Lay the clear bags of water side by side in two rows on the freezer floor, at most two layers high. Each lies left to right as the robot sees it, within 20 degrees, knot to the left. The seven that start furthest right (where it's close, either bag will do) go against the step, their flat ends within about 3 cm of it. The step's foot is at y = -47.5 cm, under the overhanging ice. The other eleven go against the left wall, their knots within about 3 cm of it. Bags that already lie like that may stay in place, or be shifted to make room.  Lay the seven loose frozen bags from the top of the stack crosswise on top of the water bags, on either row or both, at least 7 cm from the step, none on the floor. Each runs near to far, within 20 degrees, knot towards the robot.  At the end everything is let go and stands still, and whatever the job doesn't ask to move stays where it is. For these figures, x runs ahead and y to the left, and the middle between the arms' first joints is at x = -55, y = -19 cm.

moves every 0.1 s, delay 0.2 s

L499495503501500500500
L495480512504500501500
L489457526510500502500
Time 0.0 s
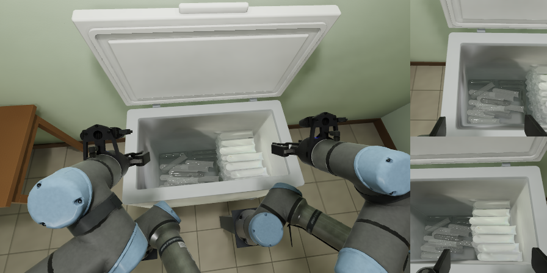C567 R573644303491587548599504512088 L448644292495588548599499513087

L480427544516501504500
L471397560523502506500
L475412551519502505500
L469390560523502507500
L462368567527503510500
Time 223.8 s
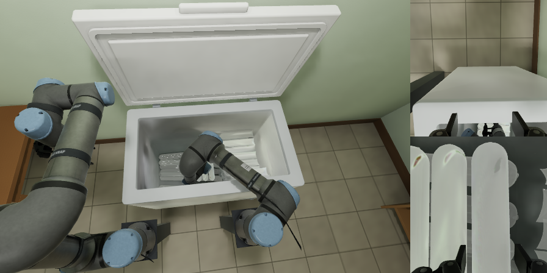C567 R504896347514599502401514491057 L391699305500600500489500599064

R495477501
R495475501
R495474501
R495474501
R495474501
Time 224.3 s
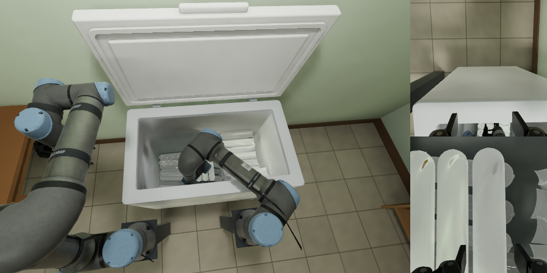C567 R503890347514599503401514491057 L391699305500600500489500599064

R495478501
R495478500500500501460
R495478500500500501460
R496483500500500501460
R497487501
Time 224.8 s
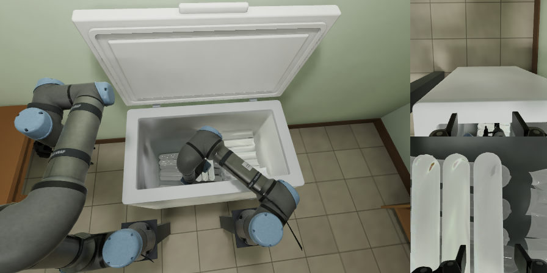C567 R502883347514599503401514491057 L391699305500600500489500599064

R497492501501500501460
R498495501501500500468
R498497501501500500483
R498498502500500500484
R498498502500500500490
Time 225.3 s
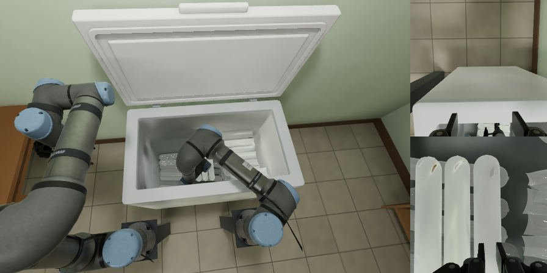C567 R502880346513599503401514491011 L391699305500600500489500599064

R499499501
hold
hold
hold
hold
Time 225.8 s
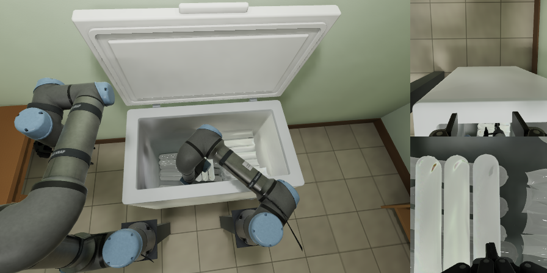C567 R501880347513599503401514491000 L391699305500600500489500599064

R500498500500501500500
R502492500499504499500
R503483499499509497500
R506471497498514495500
R509459496498520492500
R513446493498526489500
R518434491499530486500
R524424487500534484500
R529414483501537481500
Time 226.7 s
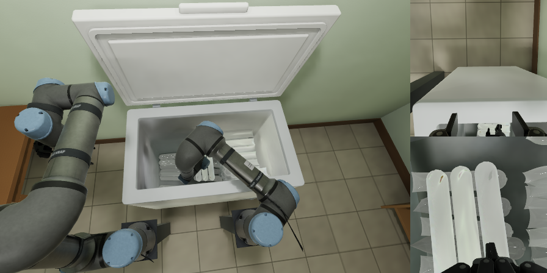C567 R503870346519598498402519506000 L391699305500600500489500599064

R534407478502539480500
R539400474503540478500
R544396469505540476500
R549395466506540475500
R553395463508538474500
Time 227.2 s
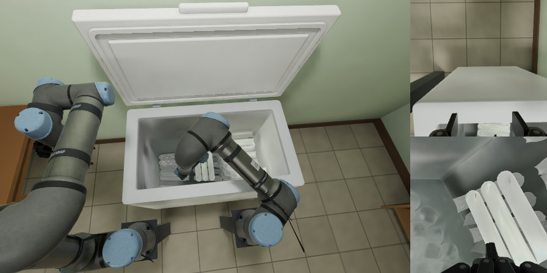C567 R511844341535593488417537542000 L391699305500600500489500599064

R554398461509536474500
R555403460510533475500
R553411461510530476500
R549420464510526478500
R543432468509522481500
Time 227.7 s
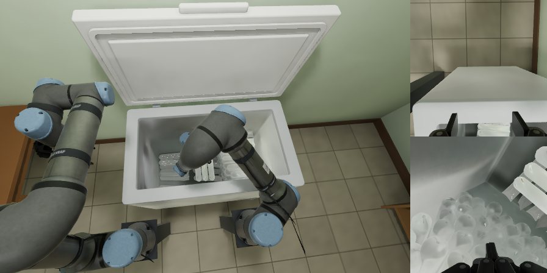C567 R526813330552583477452550572000 L391699305500600500489500599064

R536445473507517484500
R527460480506512488500
R518475487504507492500
R510486492502504495500
R505493496501502498500
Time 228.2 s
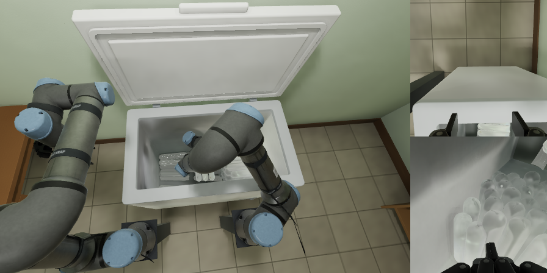C567 R538794321561574472479550584000 L391699305500600500489500599064

R503497498
R502498499
hold
hold
hold
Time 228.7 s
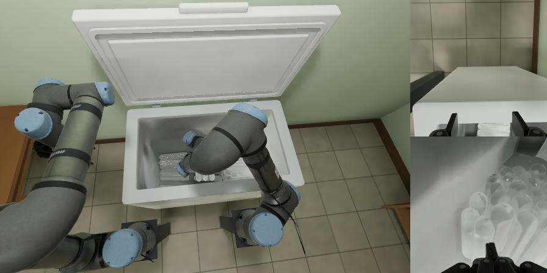C567 R540791320562573471482549585000 L391699305500600500489500599064

hold
R502501501501501499500
R510503504504505498500
R522505508509510497500
R537508512514517494500
R554510514519524492500
R569512515524530490500
R582513514529536488500
R592513511532540485500
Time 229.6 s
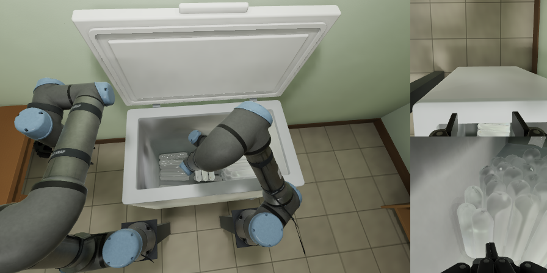C567 R548792323561573471496540592000 L391699305500600500489500599064

R600512506535544484500
R605510500536546482500
R607508493537547481500
R606506486536547480500
R602504480535546480500
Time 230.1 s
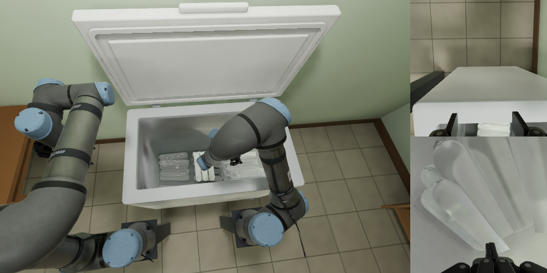C567 R579796326560575470544501590000 L391699305500600500489500599064

R595502476533543481500
R586501474530540482500
R574500474526534484500
R559499476521528487500
R543499481515520490500
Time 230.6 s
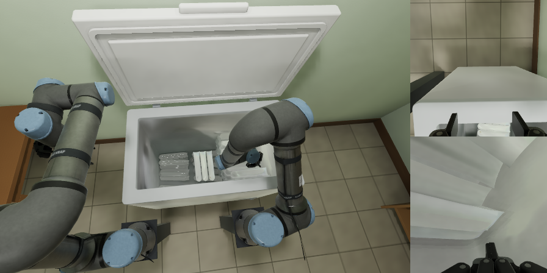C567 R608797320560573469574462555000 L391699305500600500489500599064

R527499487509513494500
R516500492505508496500
R508500495502504498500
R504501497
R502501498
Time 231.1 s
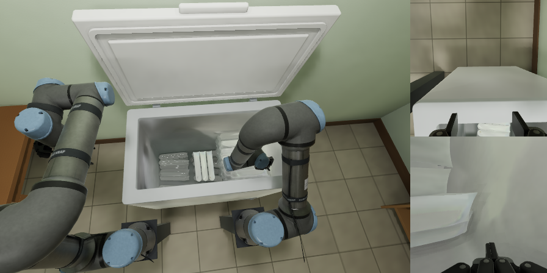C567 R618796316561573468579450536000 L391699305500600500489500599064

hold
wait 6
R502505502
R504511502
R506516502
R508519502
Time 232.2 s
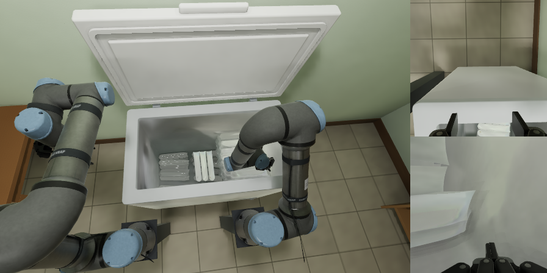C567 R619797315561572467579450536000 L391699305500600500489500599064

R509521502
R510522502
R510523502
R510523502
R507521502
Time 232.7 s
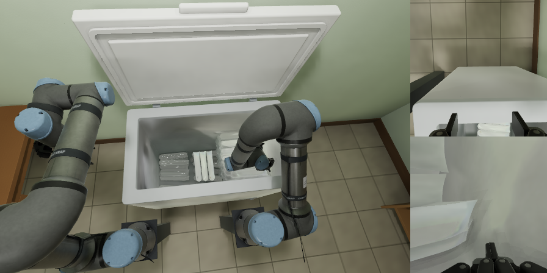C567 R621802316561572467579450536000 L391699305500600500489500599064

R505518501
R503516501
R502514500
R502514500
R501513500
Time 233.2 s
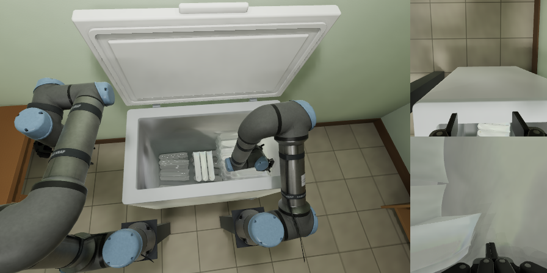C567 R623809316561572467579450536000 L391699305500600500489500599064

R501511500
R501509500
R501507500
R500505500
R498504500500501502500
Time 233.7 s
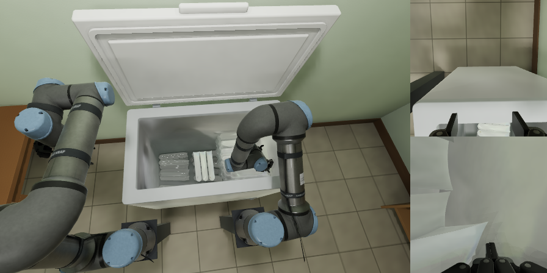C567 R624812316561572467579450536000 L391699305500600500489500599064

R496503499500502504500
R494502499500503505500
R493501499500503506500
R492500500500504507500
R492500500500504507500
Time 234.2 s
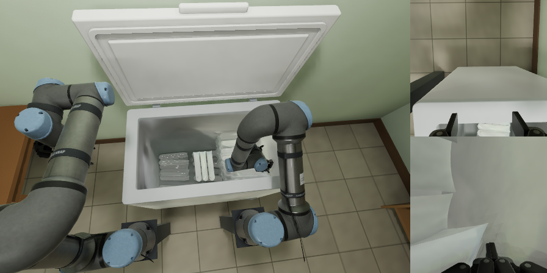C567 R623813316559573466580451535000 L391699305500600500489500599064

R491500499499504508500
R491500499499504508500
R491499499499504508500
R491499500499504508500
R491499500500504508500
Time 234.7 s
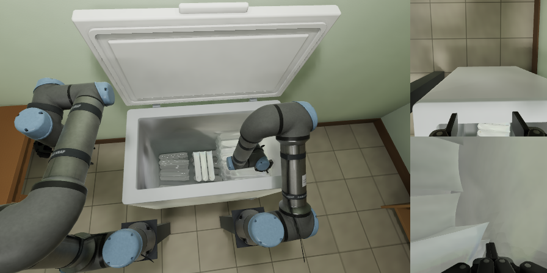C567 R621813316552577464585458532000 L391699305500600500489500599064

R491500500500504508500
R492500500500504508500
R492500500499504508500
R492499500499504508500
R491499499499504508500
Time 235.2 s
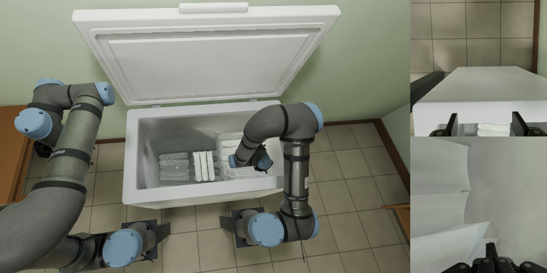C567 R619813315544581461589465529000 L391699305500600500489500599064

R491499499499505508500
R491499499500505507500
R491499500500505507500
R491499500500504507500
R491499500499504508500
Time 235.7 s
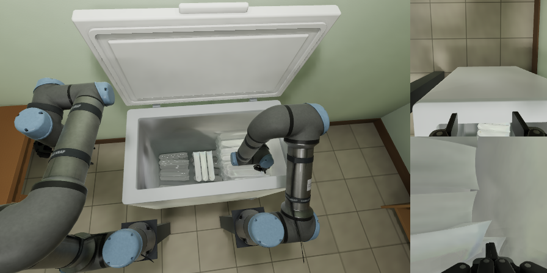C567 R617813315536584459593472525000 L391699305500600500489500599064

R491499500499504508500
R492499500499504508500
R492499500499504508500
R492499500500504508500
R491499500500504508500
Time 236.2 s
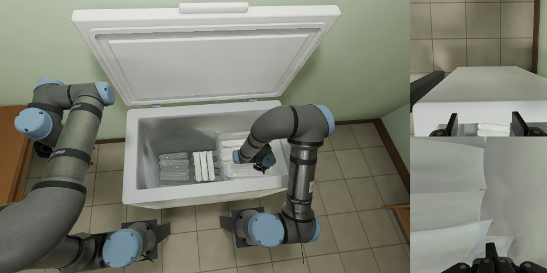C567 R615813315529585457595479522000 L391699305500600500489500599064

R491499500500504508500
R491499500499504508500
R491499500499504508500
R491499500499504508500
R496497500500502503500
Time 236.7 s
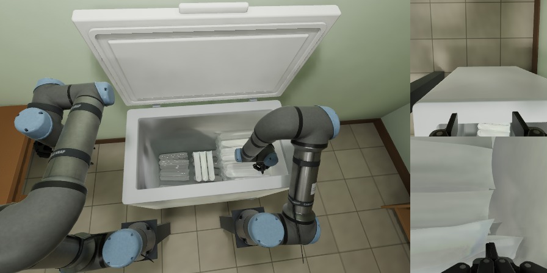C567 R612813314519587455598488518000 L391699305500600500489500599064

R501494501501499498500
R508491502501496491500
R514489502502493485500
R500500500500500500500
hold
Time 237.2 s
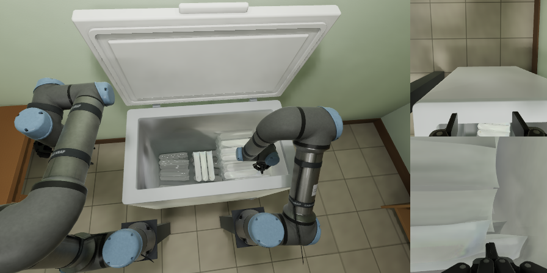C567 R611812314517587454598490516000 L391699305500600500489500599064

R496502501500502504500
R496502500500502504500
R498501500
hold
hold
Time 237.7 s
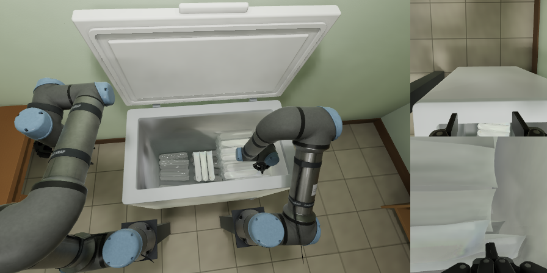C567 R612812314517587455598489517000 L391699305500600500489500599064

hold
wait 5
R501499500500499498500
R502499500500498497500
R503498501500498496500
R503498501500498496500
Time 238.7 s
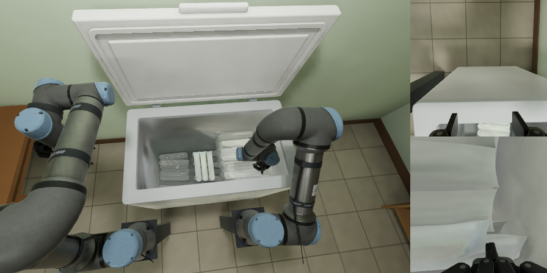C567 R611812314517588455598490516000 L391699305500600500489500599064

R504498502501498496500
R503498502501498496500
R504498502501498496500
R503498502501498496500
R504498502501498496500
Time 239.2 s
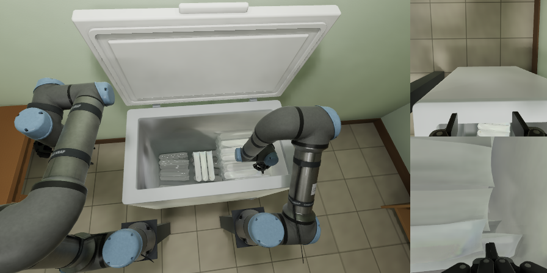C567 R613812314521587455597486518000 L391699305500600500489500599064

R503498502501498496500
R504498502501498496500
R503498502500497496500
R503498501500498497500
R502498501
